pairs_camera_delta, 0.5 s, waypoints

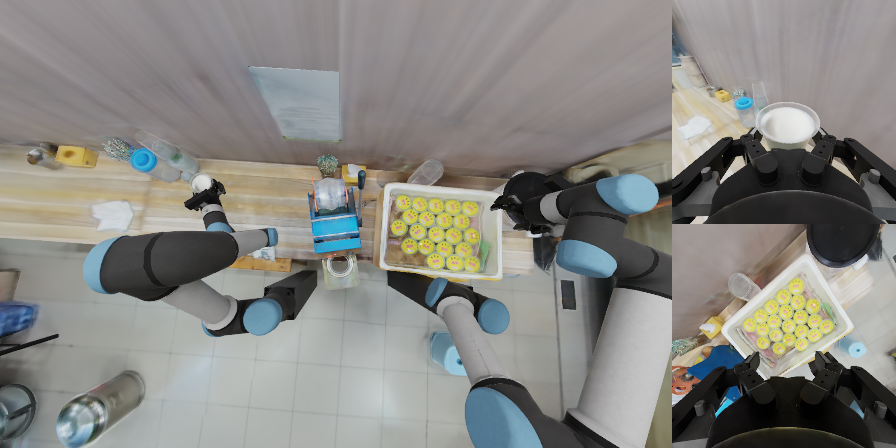R 540 -21 668, 1 12 99, 74 67 -9, 85. L -551 -158 877, -51 -70 50, 83 -55 8, 75. Camera 1280, -1 -15 -99

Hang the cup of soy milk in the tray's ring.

L: position x=+175 y=+49 z=-112 rotation rx=-1.0 ry=-4.0 rz=-32.8 grip=-1
